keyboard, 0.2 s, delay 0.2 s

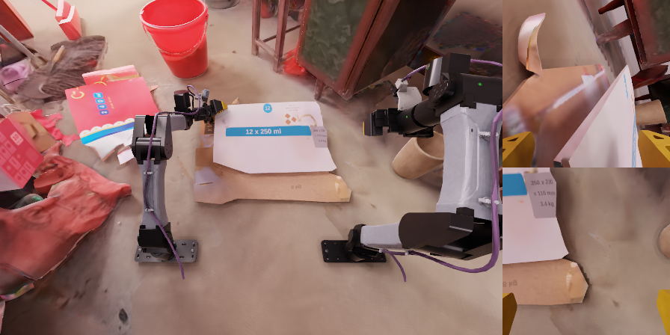R 378 472 399, 0 90 44, 100 1 -3, 93. L -133 697 706, 90 21 38, 33 -90 -30, 67. Camera 770, -1 86 51, 100 1 0

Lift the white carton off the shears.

L> s1
